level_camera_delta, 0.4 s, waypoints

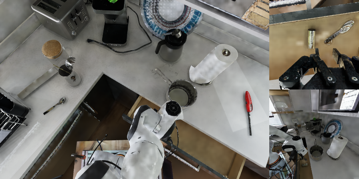R 158 1029 170, -2 100 3, -76 -3 65, 39. Camera 1015, 0 94 34, 100 0 0

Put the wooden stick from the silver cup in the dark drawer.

R358454564497492498501
